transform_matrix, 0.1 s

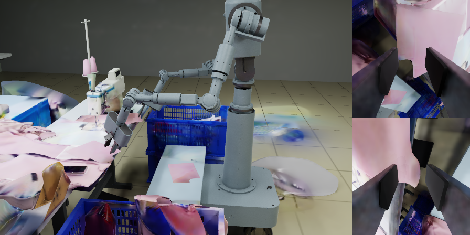R 597 -120 339, 49 10 -87, -85 -16 -50, 41. L 623 492 396, 42 -28 -86, 71 -49 51, 40. Base. Head 0 47. Camera 124 1910 1088, 11 -93 -34, -99 -12 0
right matrix: 0.188 -0.852 0.488 0.597 -0.982 -0.162 0.095 -0.120 -0.002 -0.497 -0.868 0.339; gripper: 0.041
left matrix: 0.562 0.710 0.424 0.623 0.827 -0.487 -0.282 0.492 0.006 0.509 -0.861 0.396; gripper: 0.040
base: 0.000 0.000 0.000
head: 0.000 0.816

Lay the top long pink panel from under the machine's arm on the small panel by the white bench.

right matrix: 0.187 -0.855 0.484 0.594 -0.982 -0.159 0.099 -0.117 -0.007 -0.494 -0.870 0.333
left matrix: 0.562 0.710 0.424 0.624 0.827 -0.487 -0.281 0.492 0.007 0.508 -0.861 0.396
